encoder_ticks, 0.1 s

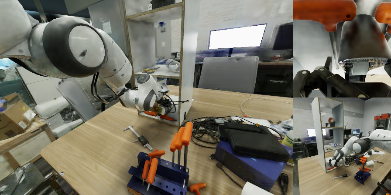R joints 6 72 -2 -71 3 182 1, 854 61 59, 61 2 -79, -4 100 0, 84. Camera 204 -277 479, 73 53 -42, 55 -83 -8
2117,2870,2023,1244,2081,4117,2062,84

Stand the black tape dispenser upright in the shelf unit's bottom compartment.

2122,2768,2023,1074,2082,4182,2060,84
